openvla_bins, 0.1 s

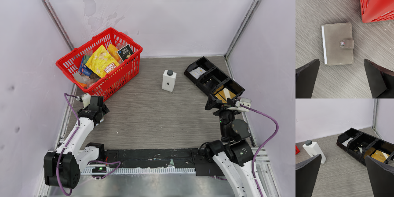R 335 -2 748, 11 -90 42, 98 16 9, 87. L -308 95 961, -43 -7 90, 76 -57 31, 87. Camera 952, -3 -50 -86

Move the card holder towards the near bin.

128 128 128 128 128 128 255 128 129 130 126 128 127 255
